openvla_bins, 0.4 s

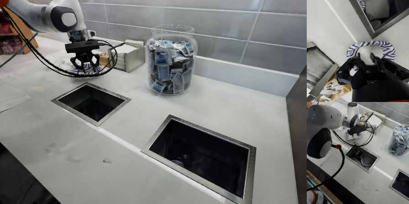R -338 -156 802, 3 79 61, -93 25 -28, 44. Camera 381, -1 -79 -61

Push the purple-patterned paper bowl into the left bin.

162 135 118 127 129 128 129
